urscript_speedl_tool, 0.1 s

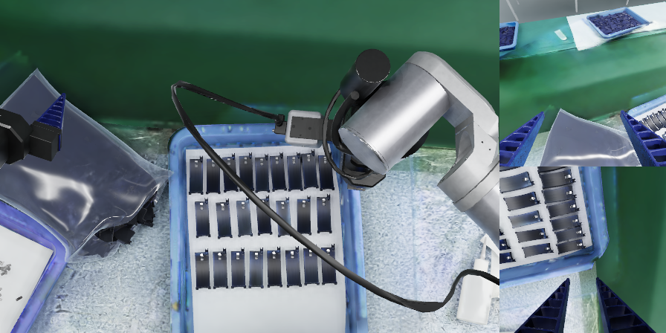R 142 1059 293, -12 99 12, 13 -10 99, 38. L -270 891 324, 28 55 79, 94 -1 -33, 103. Camera 1156, 0 97 25, 100 0 0

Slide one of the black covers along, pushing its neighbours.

speedl(in_tool([0.044, -0.034, 0.042, 0.24, -0.28, -0.30]), a=5) # right
rq_move(164) # right
speedl(in_tool([0.000, 0.000, 0.000, 0.00, 0.00, 0.00]), a=5) # left
rq_move(0) # left
